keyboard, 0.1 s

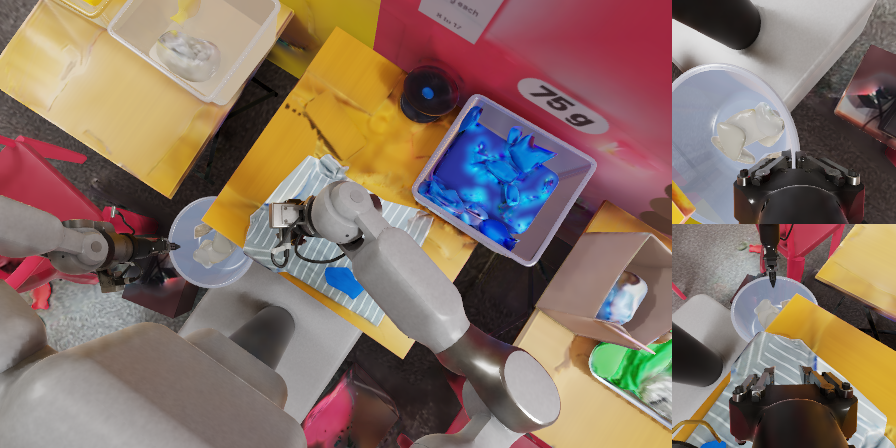R -133 873 52, -47 88 -3, -6 0 100, 32. L -427 1054 7, 26 96 3, -96 26 -13, 4. Camera 972, 0 100 6, 100 0 0

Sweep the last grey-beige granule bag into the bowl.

R> x1 L> a6 s6 x4
